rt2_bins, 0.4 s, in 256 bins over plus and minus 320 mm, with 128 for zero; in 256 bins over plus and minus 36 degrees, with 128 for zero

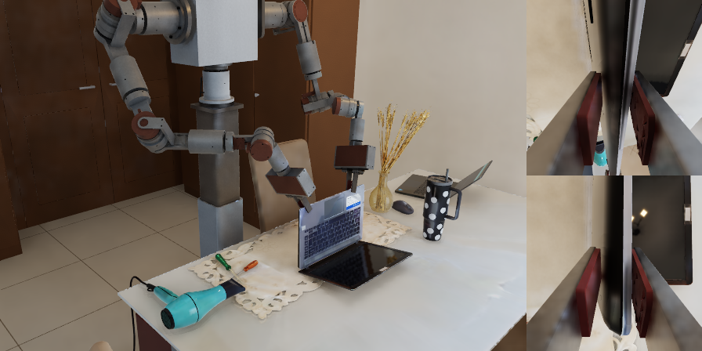R 488 -32 235, 23 44 -87, 97 -5 23, 17. L 500 207 240, 21 -36 -91, 97 -4 24, 16. Base. Camera 1423 -1160 882, -67 66 -34, 70 71 0

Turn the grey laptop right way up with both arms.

0 126 128 128 127 127 129 212 126 128 128 129 128 127 215 128 128 128
